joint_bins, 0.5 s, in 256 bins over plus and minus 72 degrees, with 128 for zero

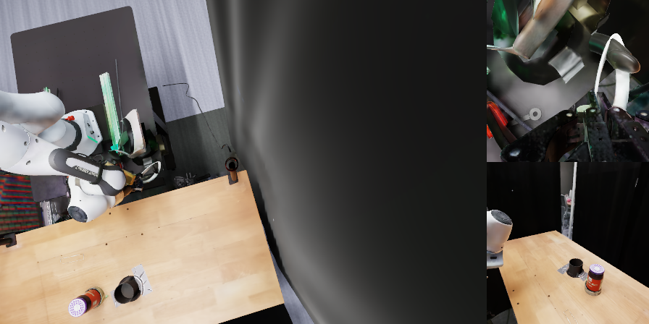R joints 23 1 12 -160 50 141 27, 206 246 67, -41 32 -85, 62 79 0, 6. Camera 452 654 1256, -18 4 -98, 21 98 0

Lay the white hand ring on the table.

119 148 121 162 116 117 139 1
